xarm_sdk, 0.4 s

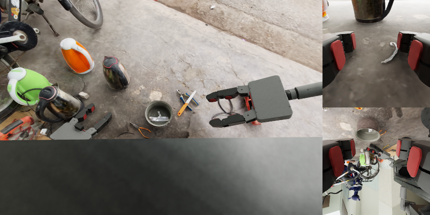R 425 -246 254, 1 85 -53, -100 1 1, 106. L 523 379 26, 83 -43 -35, -48 -87 -7, 106. Base. Camera 139 1 931, 41 -1 -91, -1 -100 0
right.set_servo_cartesian([425.1, -246.2, 253.8, 179.2, 58.1, -91.6])
right.set_gripper_position(850)
left.set_servo_cartesian([523.0, 379.3, 26.4, -168.3, -69.0, -39.6])
left.set_gripper_position(850)
base.move(0.0, 0.0, 0.0)

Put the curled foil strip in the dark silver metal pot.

right.set_servo_cartesian([425.4, -246.3, 253.9, 179.1, 58.0, -91.6])
left.set_servo_cartesian([524.3, 381.9, 26.8, -166.5, -69.1, -40.9])
